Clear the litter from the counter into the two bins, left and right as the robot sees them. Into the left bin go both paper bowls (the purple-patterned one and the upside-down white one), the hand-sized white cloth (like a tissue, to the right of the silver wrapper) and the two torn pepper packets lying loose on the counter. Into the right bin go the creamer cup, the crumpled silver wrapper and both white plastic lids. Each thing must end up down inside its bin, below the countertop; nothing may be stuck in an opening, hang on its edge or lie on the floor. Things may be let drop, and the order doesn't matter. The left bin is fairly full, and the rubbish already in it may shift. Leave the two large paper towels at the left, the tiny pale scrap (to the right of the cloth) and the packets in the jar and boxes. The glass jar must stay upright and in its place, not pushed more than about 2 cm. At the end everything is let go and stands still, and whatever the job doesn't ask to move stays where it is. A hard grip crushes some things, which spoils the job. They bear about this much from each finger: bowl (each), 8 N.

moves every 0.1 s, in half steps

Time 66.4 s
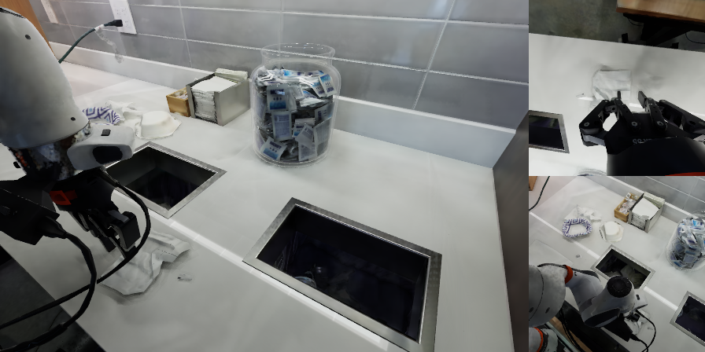C538 R439594316508600496410509542044e361446286

R495510504
R499510502
R501512504
R504516505
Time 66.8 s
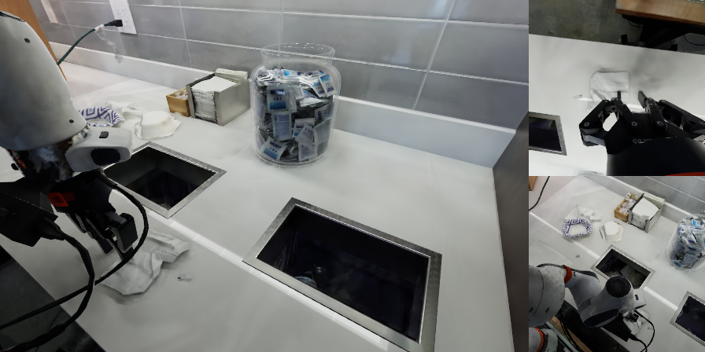C538 R438595316507600495410508542044e361446286

R505518505
R506516507502502499460
R508516506502502499460
R508514506502502499460
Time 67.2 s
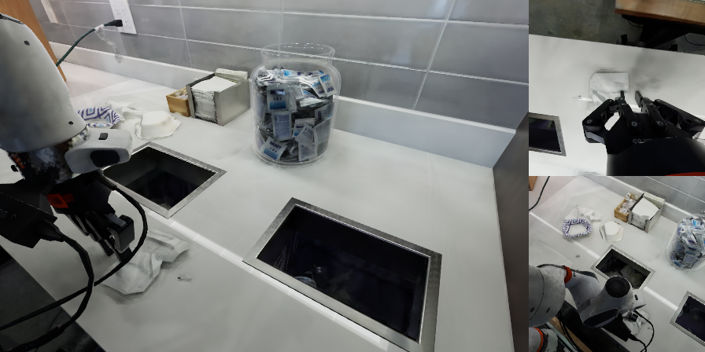C538 R438595316507600495410508542025e361446287

R508514506502502499470
R508514506502502499480
R508514506502502499490
R507512504502502499492
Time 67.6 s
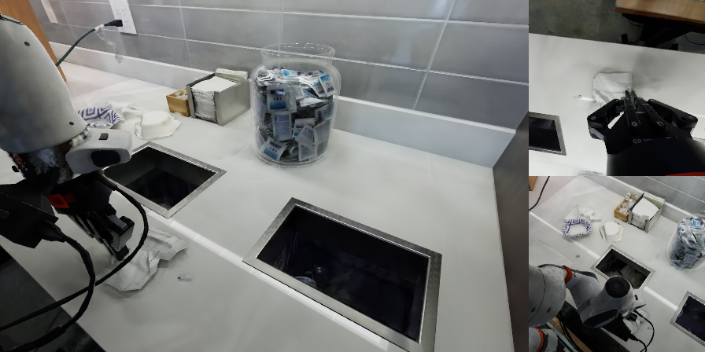C538 R438595316508600496410509542009e361446287

R505512505502502499492
R503512503500502500492
R502512501
R502512501
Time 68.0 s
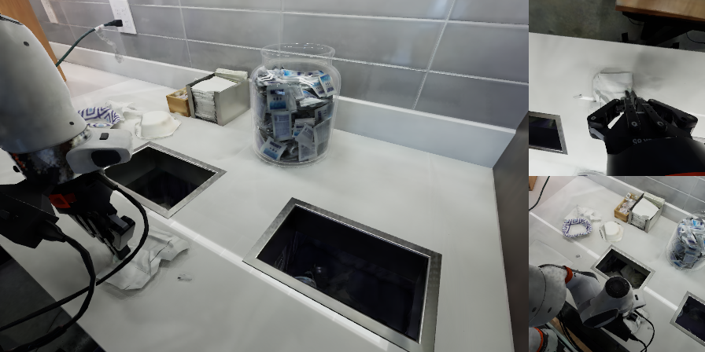C538 R439595317508600496410509542009e361446287

R502512501
R502512501
R502512501
R502512501
R502512501
R501512502
R501512502
R502512501
R502512501
R501512502
R497464505
R494418508
R488372516
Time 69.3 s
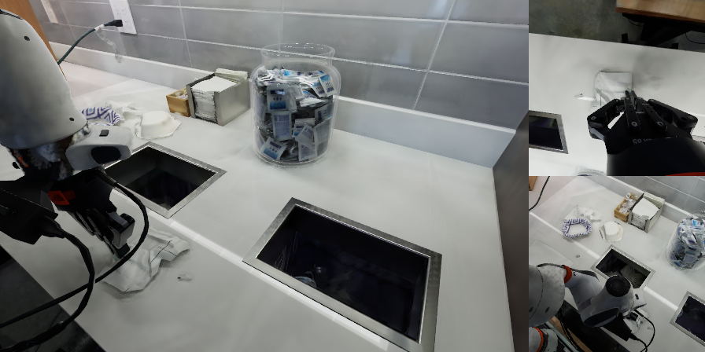C538 R439592317508600495410509542009e359446285

R483336521
R475348544504502501492
R468378563
R463412577
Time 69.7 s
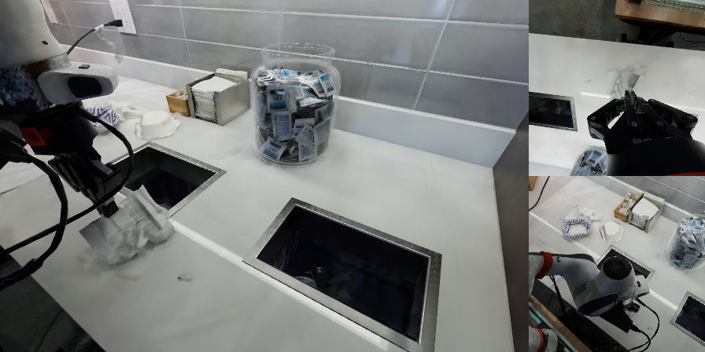C538 R438573323509600497410509543009e344445279

R465450589502504506492
R467472597502506508492
R472486601500506508492
R480492576500504508492
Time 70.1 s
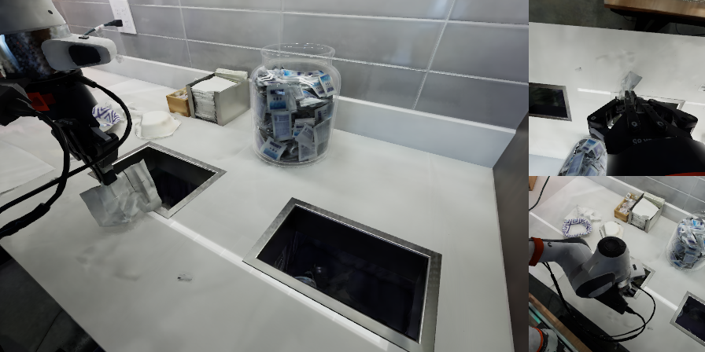C538 R434569336508600498411508544009e343445279

R483496580500504508492
R484496583501506510492
R481494595501506510491
R483492580500506508492
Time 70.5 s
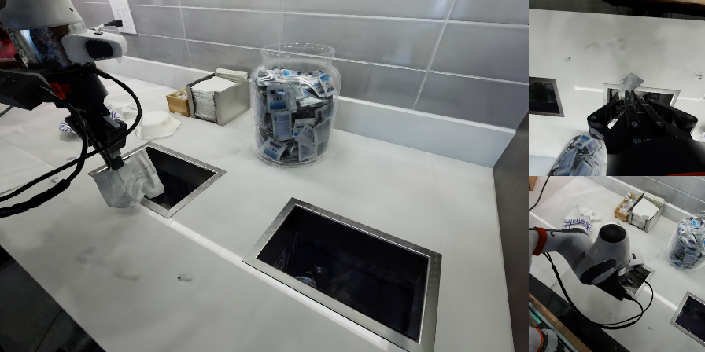C538 R432569347506600499411506546009e347445283

R482494584500506508492
R481494586501506510492
R477494598501506510492
R481492580501504510492
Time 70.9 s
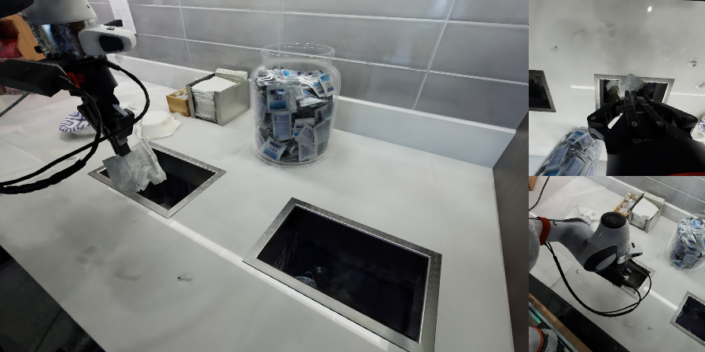C538 R430569359505600500412504548009e352446287

R479498583500504508491
R481502586500504508492
R478506591501506510492
R480504578500504508492
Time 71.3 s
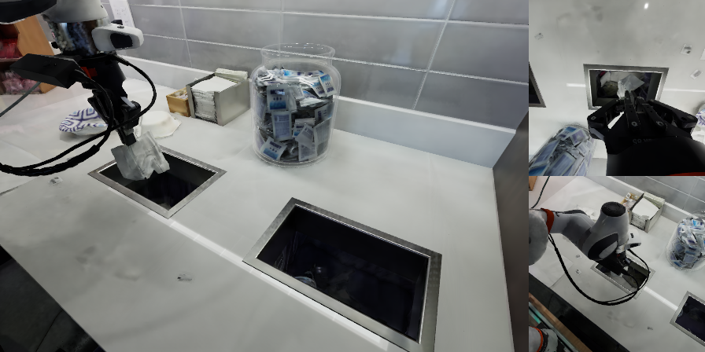C538 R428570370503600501413503549009e356446292

R483520559498504509492
R488528539498502507492
R491534525498502507491
R494532522
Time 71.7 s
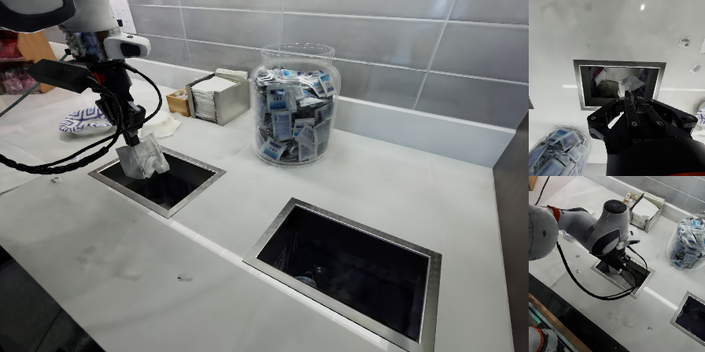C538 R426575375501600499414501550009e361448297

R496526522
R498520521
R497514519
R497512519
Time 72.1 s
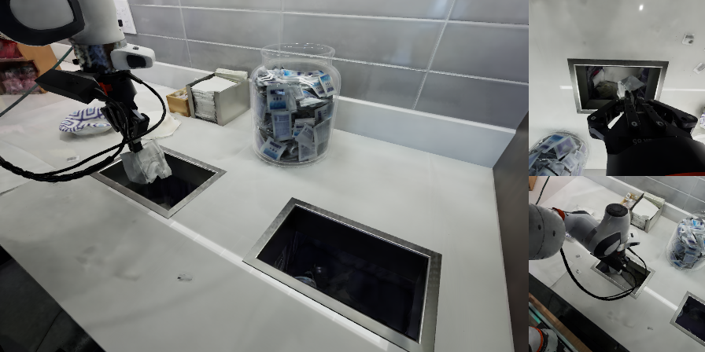C538 R426579376499600499414500551009e363449299

R497510518
R497510518
R498506515
R499502513
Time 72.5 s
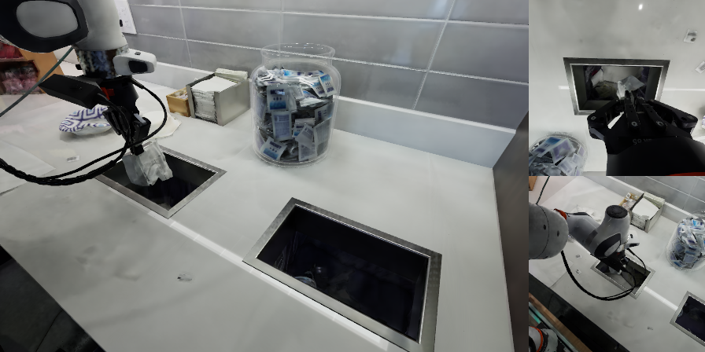C538 R426581377499600500414499551009e365449301

R499496513
R499494513
R499492511
R499492511
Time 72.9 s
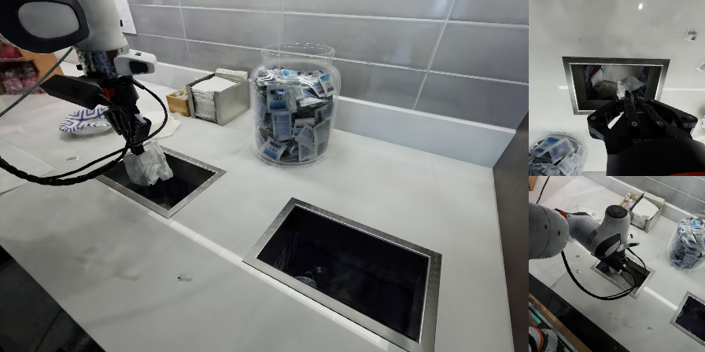C538 R426581378499600500414499551009e365449301

R500494508
R501496504
hold
R501500496
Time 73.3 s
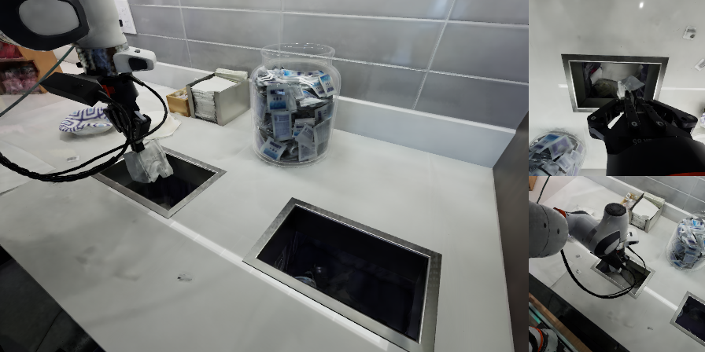C538 R426581379500600500414500550009e365449301

R500500494
R501500496
R501500496
hold
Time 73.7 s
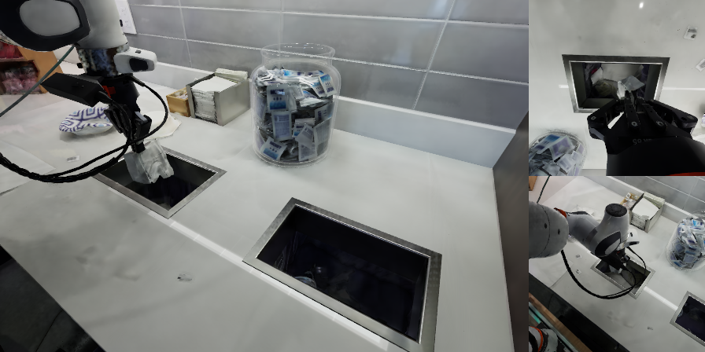C538 R426581379500600500414500551009e365449301

hold
hold
hold
hold
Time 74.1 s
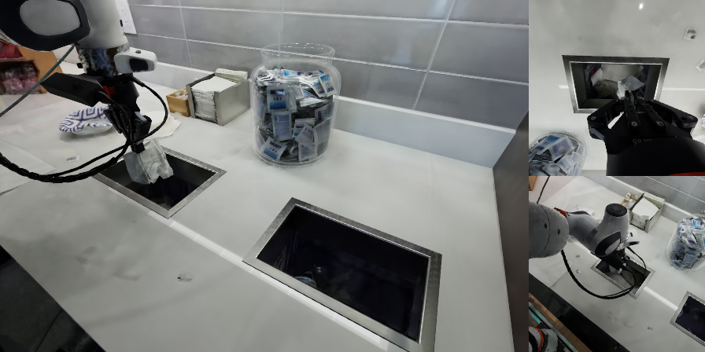C538 R426581378500600500414500551009e365449301

hold
R500498500500500500540
R500496500500500500540
R500490500500500500537
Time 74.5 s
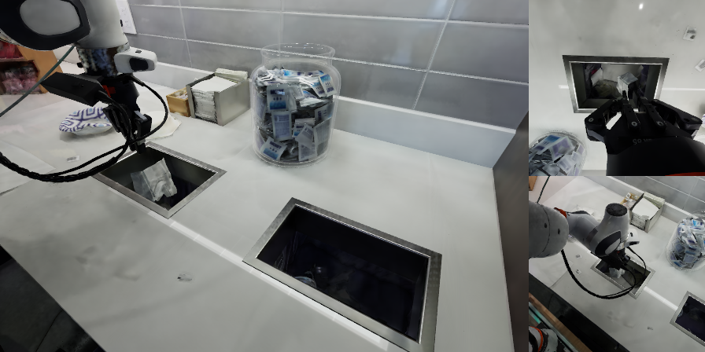C538 R426581378500600500414500551025e365449301

R500484500500500500528
R499464498502500499518
R498444499502500499509
R468454490502502499512
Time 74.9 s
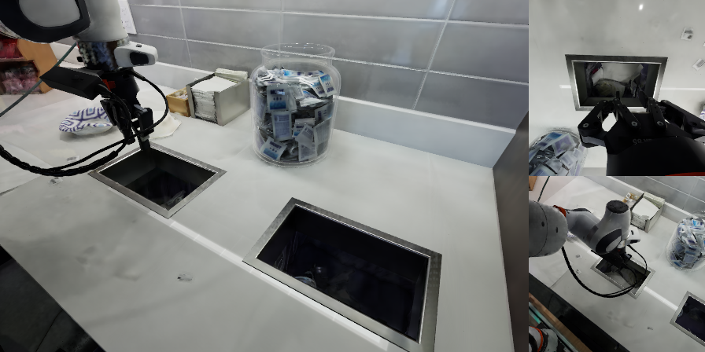C538 R426577379500600499414500551050e364449300

R437470484502504499512
R416492480502506499508
R395506475502510501500
R388512471504512501500
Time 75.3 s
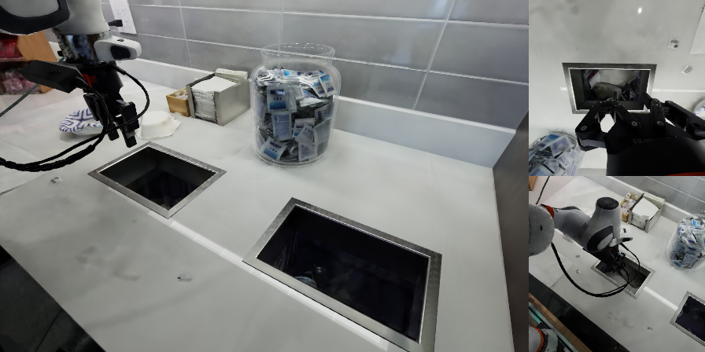C538 R417576377499600497414501552060e359447297

R395512473506512500500
R397512473508512498500
R397512475508514498500
R404510475508514498500
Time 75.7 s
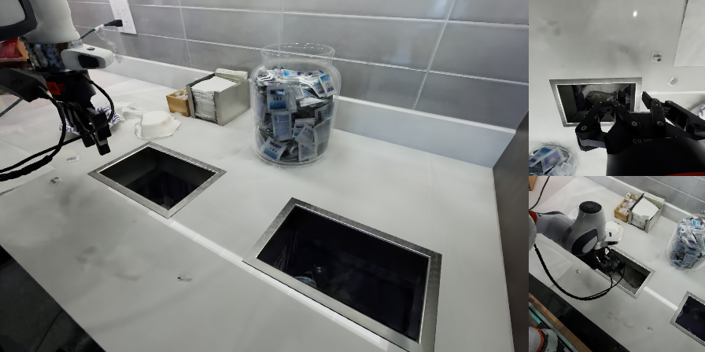C538 R403579374499600496417501555060e352446293

R402510476508514498500
R402510476510512497500
R406510476510512497500
R406518474510512497500
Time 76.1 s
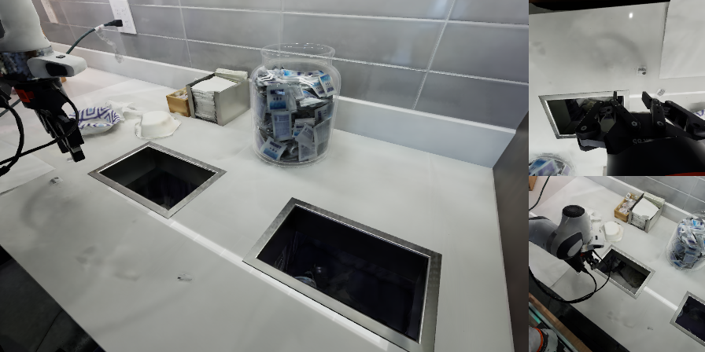C538 R390582372499600496419501559060e347446290

R412524475508512498500
R419526477508512498500
R443520483508510498500
R463526487508508498500
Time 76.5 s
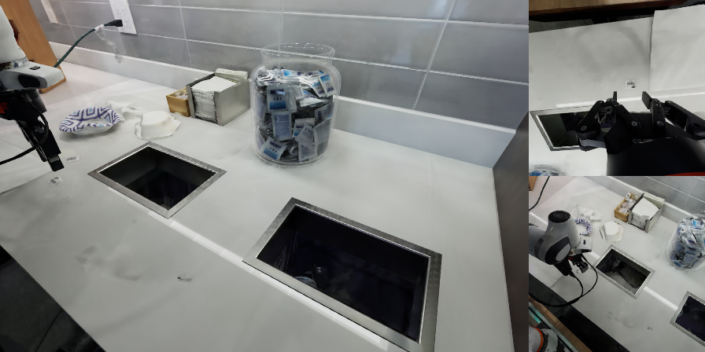C538 R379586369499600496421502561060e343446288

R479530493510506497500
R486534496508506498500
R487536497508504500500
R487534499506504500500
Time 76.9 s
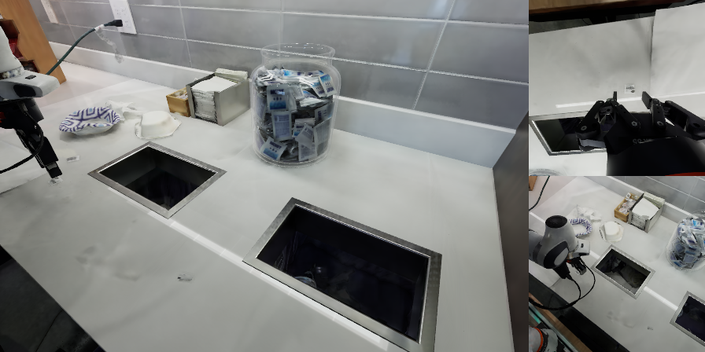C538 R377590368500600498421501562060e344446289

R490530501506504500500
R492528500504504501500
R494526500504504499500
R496524499506504498500
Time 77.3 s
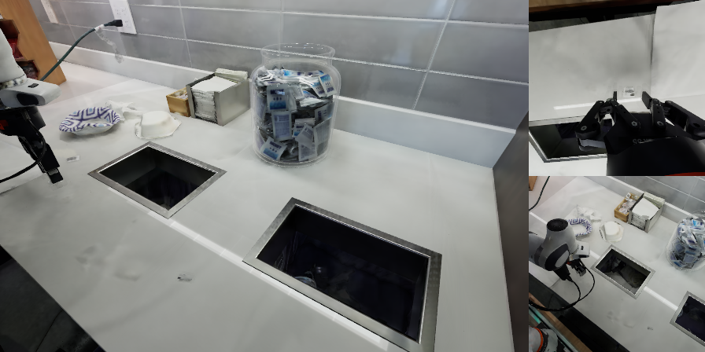C538 R376593368499600498422500562060e346446292

R498522499506502498500
R499516498
R501510498
R502506499
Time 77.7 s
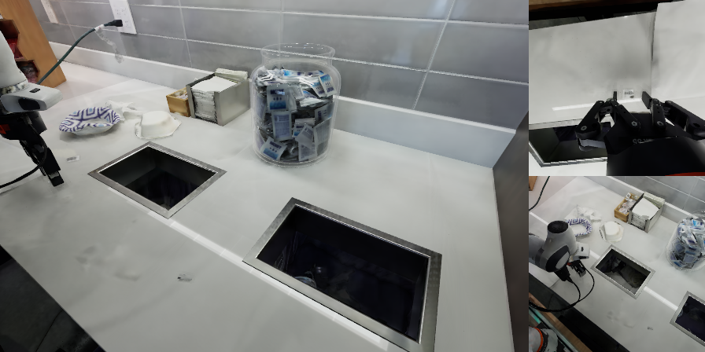C538 R375595368498600498422500562060e347446293

R504504499
R504504499
R501504498
R501502496
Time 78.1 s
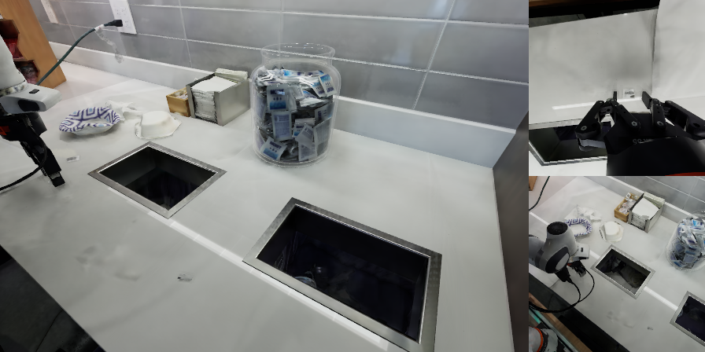C538 R376595368499600500422499562060e348446294

hold
hold
hold
hold
hold
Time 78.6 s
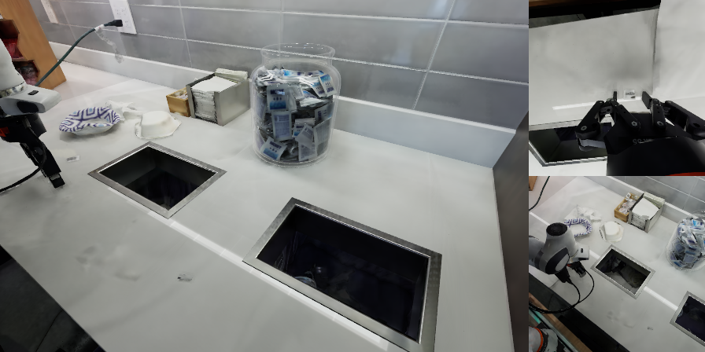C538 R376596368499600500422499563060e348446294

R500498500499500498460
R500500500499500498460
R500500500499500498460
R500500500500500500460
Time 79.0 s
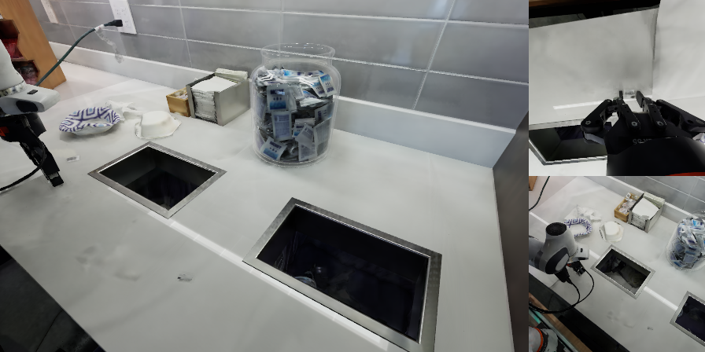C538 R376596368500600500422500563031e347446293

R498496499500500500464
R497498497498500501474
R497498497498500501474
R497498497498500501474
R522458504
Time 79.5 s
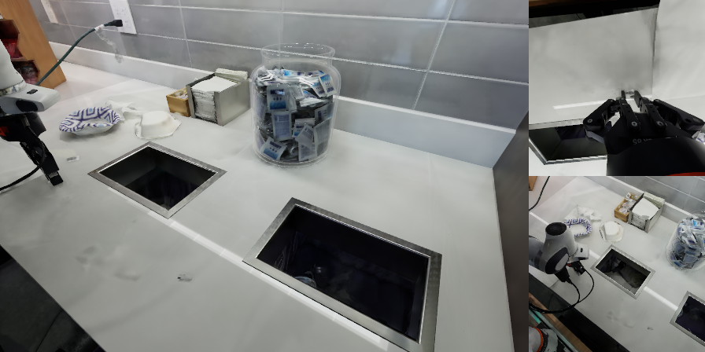C538 R376595368500600500422500563026e347446293

R547420512
R574416519498492501490
R594424524501482502490
R600446524499476502490
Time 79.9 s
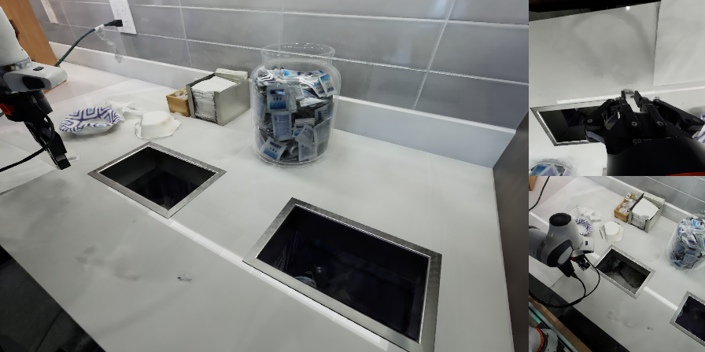C538 R385585371502600501421501561026e345446288

R575472514497480505490
R573490517495474505490
R576502520495468505490
R586508524495464505490
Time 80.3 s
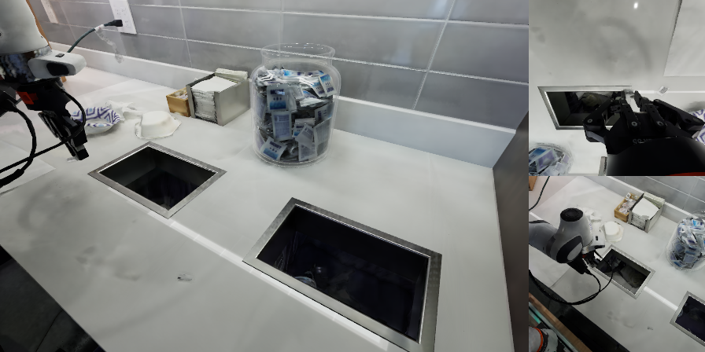C538 R396581374503600502414501552026e347446290

R575510523495470505490
R570512522496474507490
R560512521493476506490
R555510518495478505490
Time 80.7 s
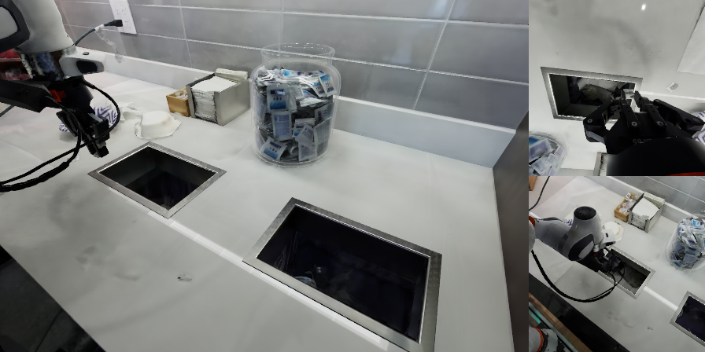C538 R405581376502600502409501542026e353446294

R550508515495480505490
R544508510495482505490
R540508508495484505490
R535508505495486505490
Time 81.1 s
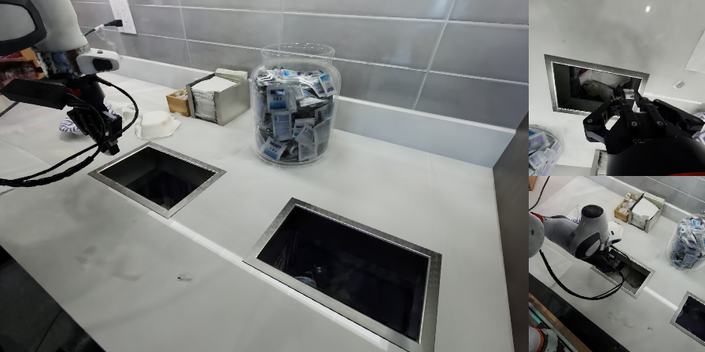C538 R410581378502600502407501536026e356447296

R533508505495486505490
R530508504495486505490
R530510504495486505490
R526510503495490505490
